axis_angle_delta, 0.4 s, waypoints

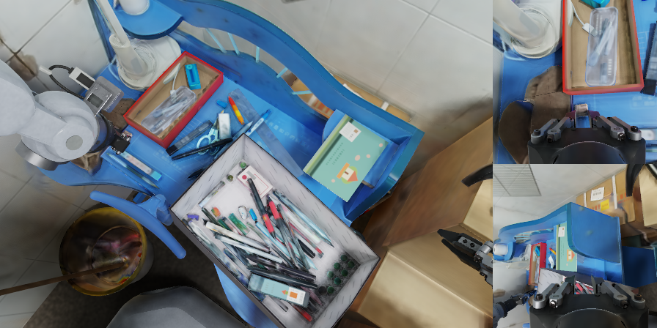R 504 -233 255, 23 70 -68, -4 -69 -72, 26. L 404 364 35, 28 20 -94, 0 -98 -21, 19. Camera 289 -29 780, 27 17 -95, 56 -83 1

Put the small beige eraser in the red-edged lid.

right position: 0.0 0.0 0.1; rotation: 0.94 -0.26 -0.24 0.1; gripper: 2.6
left position: 0.0 0.0 0.8; rotation: -0.29 0.70 -0.65 0.8; gripper: 0.6
